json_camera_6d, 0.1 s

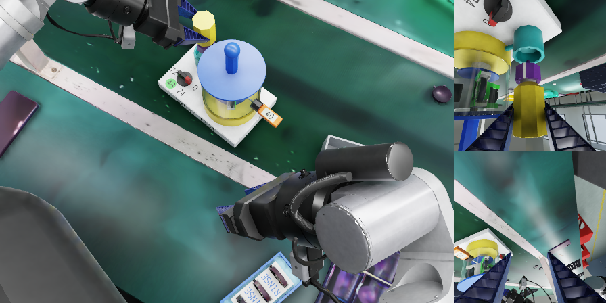R 13 78 651, -45 12 88, -79 42 -46, 55. L -48 -241 843, 70 14 70, -13 -94 31, 42. Camera 869, 0 -32 -95
{"right": {"position": [0.013, 0.078, 0.651], "rotation": [0.423, 0.901, 0.097, -0.786, 0.418, -0.456], "gripper": 0.055}, "left": {"position": [-0.048, -0.241, 0.843], "rotation": [-0.703, 0.309, 0.640, -0.130, -0.941, 0.312], "gripper": 0.042}}

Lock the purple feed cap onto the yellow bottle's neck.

{"right": {"position": [0.013, 0.078, 0.651], "rotation": [0.423, 0.901, 0.095, -0.787, 0.417, -0.454], "gripper": 0.056}, "left": {"position": [-0.049, -0.240, 0.846], "rotation": [-0.703, 0.309, 0.640, -0.130, -0.941, 0.312], "gripper": 0.030}}
